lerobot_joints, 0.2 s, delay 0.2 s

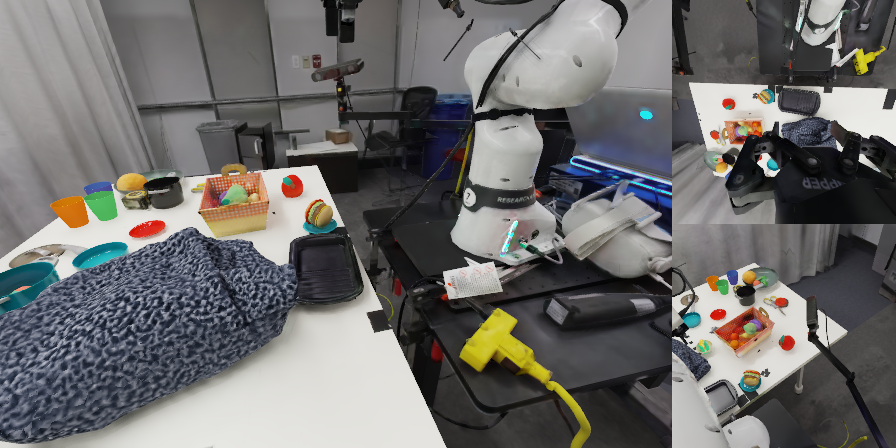R joints -3 -47 1 -143 -8 96 -2, 302 -43 449, -1 -16 -99, -2 99 -16, 89. Camera 412 474 418, -16 -86 -48, -98 20 -3
{"j1.pos": -2.7, "j2.pos": -47.1, "j3.pos": 1.3, "j4.pos": -143.0, "j5.pos": -8.2, "j6.pos": 95.9, "j7.pos": -1.7, "grip.pos": 100}

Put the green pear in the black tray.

{"j1.pos": -4.0, "j2.pos": -42.5, "j3.pos": -2.2, "j4.pos": -144.0, "j5.pos": -10.7, "j6.pos": 102.1, "j7.pos": -3.2, "grip.pos": 100}
